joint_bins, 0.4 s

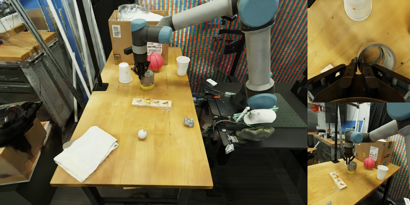R joints -194 -68 90 -112 -90 26, 638 -18 90, 0 0 -100, -64 -77 0, 8. Camera 530 811 627, 4 -75 -66, -100 -4 0

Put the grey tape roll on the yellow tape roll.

128 128 129 127 128 128 0
